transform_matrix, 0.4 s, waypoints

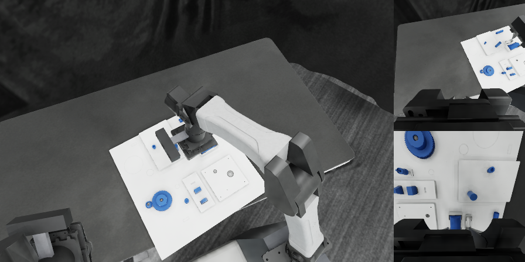R 403 -147 62, 1 9 -100, 99 11 2, 52. L 239 236 173, 55 -15 -83, -26 -97 0, 30. Camera 147 0 762, 38 -18 -91, -43 -90 0
right matrix: -0.115 0.993 0.011 0.403 0.989 0.114 0.091 -0.147 0.089 0.022 -0.996 0.062; gripper: 0.052
left matrix: 0.797 -0.261 0.545 0.239 -0.215 -0.965 -0.149 0.236 0.565 0.001 -0.825 0.173; gripper: 0.030

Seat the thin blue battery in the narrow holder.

right matrix: -0.104 0.992 0.077 0.463 0.937 0.072 0.343 -0.154 0.335 0.108 -0.936 0.073; gripper: 0.044
left matrix: 0.796 -0.261 0.545 0.239 -0.215 -0.965 -0.149 0.236 0.565 0.002 -0.825 0.173; gripper: 0.032
